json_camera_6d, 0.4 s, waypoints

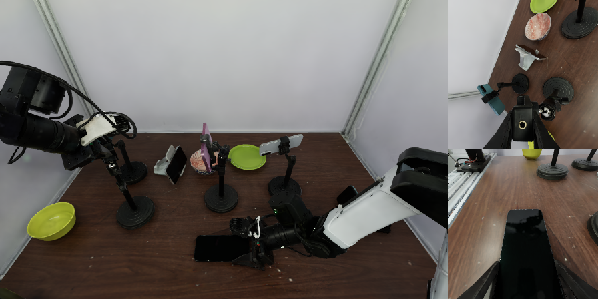R 33 264 576, -85 40 35, 2 -64 77, 71. L -291 0 520, 21 18 96, 42 87 -26, 25. Camera 583, 0 -77 -63
{"right": {"position": [0.033, 0.264, 0.576], "rotation": [-0.532, -0.659, -0.533, 0.021, -0.639, 0.769], "gripper": 0.071}, "left": {"position": [-0.291, 0.000, 0.520], "rotation": [0.882, -0.458, -0.106, 0.421, 0.870, -0.258], "gripper": 0.025}}

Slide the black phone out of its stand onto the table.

{"right": {"position": [0.035, 0.270, 0.576], "rotation": [-0.541, -0.657, -0.524, 0.014, -0.630, 0.776], "gripper": 0.031}, "left": {"position": [-0.298, -0.001, 0.526], "rotation": [0.885, -0.458, -0.084, 0.429, 0.872, -0.238], "gripper": 0.000}}
